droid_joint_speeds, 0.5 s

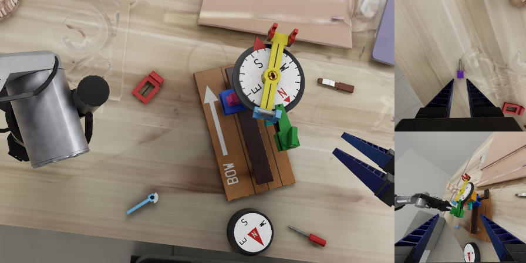R joints 21 -51 22 -127 -121 25 -133, 247 -64 191, 53 82 -20, 39 -45 -80, 102. L joints -51 86 -88 -118 51 56 -40, 244 397 39, 8 25 -96, 90 -42 -3, 33. Camera 126 220 847, 17 -10 -98, 9 -99 12

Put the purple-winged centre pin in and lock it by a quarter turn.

[0.00, 0.00, 0.00, 0.00, 0.00, 0.00, 0.00, 0.00, 0.02, -0.05, -0.01, 0.08, -0.02, -0.04, 0.01, 0.69]
